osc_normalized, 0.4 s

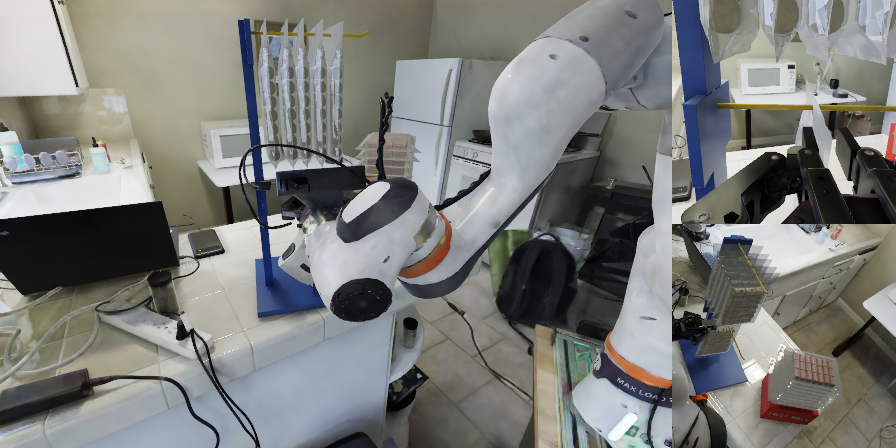R 622 144 243, 69 -72 1, -72 -69 0, 21. Camera 264 652 466, 46 -78 -42, -86 -51 0

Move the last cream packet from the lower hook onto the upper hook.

[0.014, -0.010, -0.003, 0.000, 0.000, 0.000, 0.51]
